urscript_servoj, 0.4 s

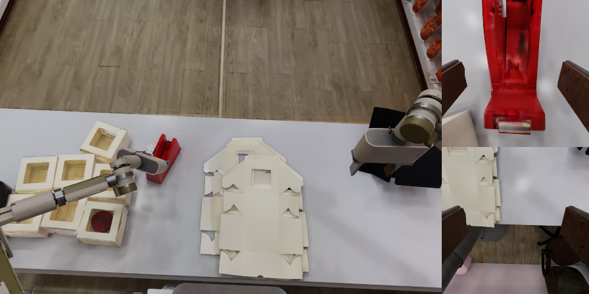R joints 25 38 -105 -68 -105 -126, 422 -367 431, -2 1 -100, 3 -100 -1, 84. L joints 27 47 -99 -44 54 -50, 579 267 96, 47 -16 -87, -32 -95 0, 83. Camera 17 19 1284, 47 1 -88, 5 -100 2
servoj([0.4319, 0.6703, -1.8254, -1.1934, -1.8348, -2.1944]) # right
rq_move(0) # right
servoj([0.4649, 0.8250, -1.7332, -0.7739, 0.9510, -0.8753]) # left
rq_move(2) # left

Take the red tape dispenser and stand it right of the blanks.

servoj([0.4753, 0.8243, -1.7321, -0.7642, 0.9452, -0.8779]) # left
rq_move(1) # left
